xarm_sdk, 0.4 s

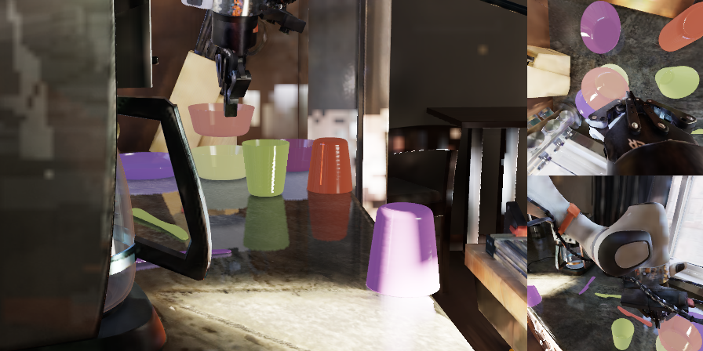R 507 -331 129, 6 -25 -97, -30 92 -25, 2. Camera 479 1007 271, -2 -98 -19, -100 2 0
arm.set_servo_cartesian([507.3, -331.2, 129.4, -165.4, -1.2, -162.3])
arm.set_gripper_position(21)

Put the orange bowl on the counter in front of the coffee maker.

arm.set_servo_cartesian([486.0, -256.4, 168.6, -166.3, -0.1, -162.0])
arm.set_gripper_position(2)
